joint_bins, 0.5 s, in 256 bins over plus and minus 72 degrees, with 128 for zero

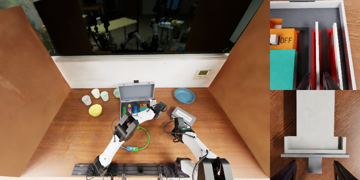R joints -2 67 28 -34 15 38, 217 -297 40, 27 -26 -93, -67 -74 1, 41. L joints -49 136 106 -29 -34 -43, 444 -107 56, 69 5 -72, 8 -100 0, 15. Camera -75 20 878, 68 2 -74, 1 -100 -2

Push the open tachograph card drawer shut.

128 128 128 128 128 128 19 128 128 128 128 128 128 38
